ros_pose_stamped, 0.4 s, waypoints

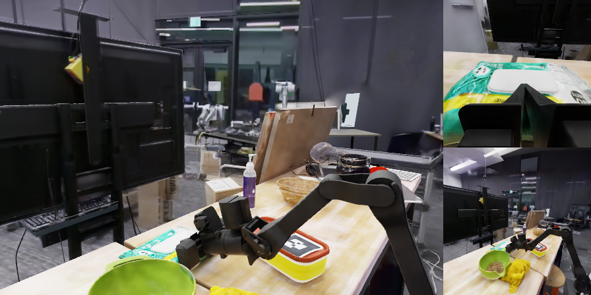R 558 -37 52, 95 -10 -28, -10 -99 1, 0. Camera 156 565 432, 44 -88 -18, -90 -44 1
pose: {position: {x: 0.5577, y: -0.0374, z: 0.0515}, orientation: {x: 0.800, y: -0.040, z: 0.597, w: 0.033}}
gripper: {position: 0.0000}

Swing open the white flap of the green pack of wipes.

pose: {position: {x: 0.5680, y: -0.0379, z: 0.0595}, orientation: {x: 0.801, y: -0.039, z: 0.596, w: 0.032}}
